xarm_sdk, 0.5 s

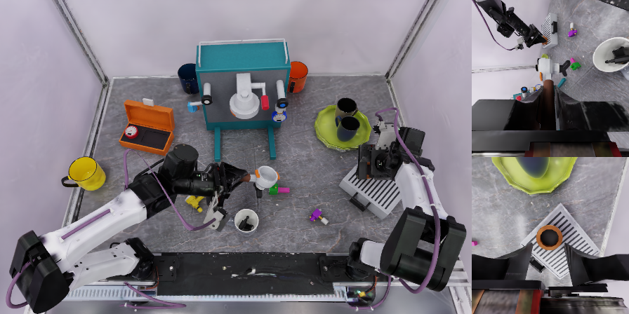R 274 -377 83, 55 3 -83, 2 -100 -2, 72. L 190 17 216, 7 -92 -39, -28 36 -89, 22. Camera -162 11 952, 49 3 -87, 1 -100 -2
right.set_servo_cartesian([273.8, -377.4, 82.5, -178.6, -33.4, 0.5])
right.set_gripper_position(732)
left.set_servo_cartesian([189.6, 17.2, 216.1, -114.0, -13.7, -169.8])
left.set_gripper_position(222)

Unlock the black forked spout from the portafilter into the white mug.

right.set_servo_cartesian([245.1, -291.3, 144.5, -164.7, -33.4, -2.7])
right.set_gripper_position(705)
left.set_servo_cartesian([202.3, 21.4, 207.3, -123.9, -52.7, -138.7])
left.set_gripper_position(0)
